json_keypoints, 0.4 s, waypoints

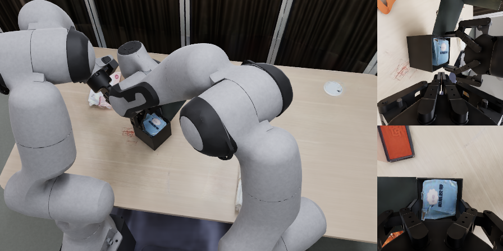R 393 154 104, -5 -9 -99, -87 49 0, 77. L 394 243 133, -43 -73 -53, -27 -46 85, 2. Camera -225 -111 1106, 52 11 -85, 19 -98 -1
{"right": {"points": [399.3, 165.0, 223.0, 435.3, 129.9, 103.6, 350.5, 177.7, 103.7]}, "left": {"points": [445.6, 330.7, 196.1, 391.1, 238.0, 141.9, 396.8, 247.8, 123.6]}}

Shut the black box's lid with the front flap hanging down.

{"right": {"points": [400.4, 164.3, 254.9, 420.6, 138.8, 135.3, 366.3, 169.5, 135.8]}, "left": {"points": [445.5, 330.7, 196.1, 391.2, 238.1, 141.4, 396.6, 247.4, 124.0]}}
